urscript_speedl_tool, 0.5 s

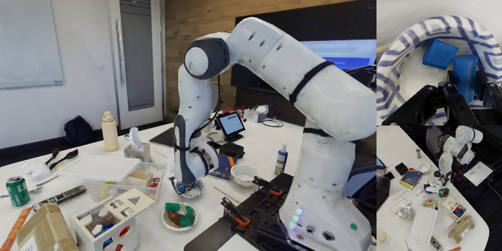R 20 610 852, -1 94 34, -5 -34 94, 30. Camera 635, 1 33 94, 100 -3 0

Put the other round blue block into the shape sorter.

speedl(in_tool([0.005, 0.038, -0.122, 0.04, 0.02, -0.05]), a=5)
rq_move(255)
